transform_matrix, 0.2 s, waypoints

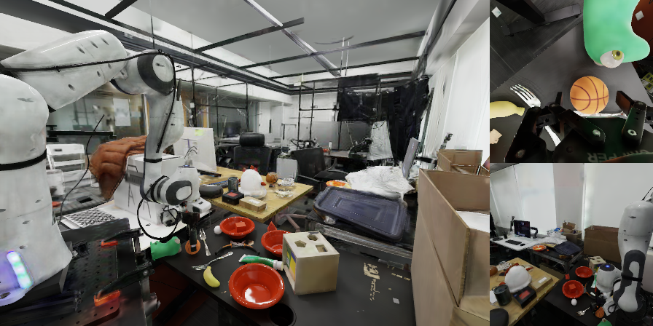R 415 188 37, -1 -1 -100, 27 96 -2, 88. Camera 169 -561 548, 56 81 -20, 82 -57 0
matrix: -0.964 0.266 -0.006 0.415 0.266 0.964 -0.015 0.188 0.002 -0.016 -1.000 0.037; gripper: 0.088

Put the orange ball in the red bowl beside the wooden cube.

matrix: -0.963 0.271 0.002 0.417 0.271 0.963 -0.005 0.189 -0.004 -0.004 -1.000 0.030
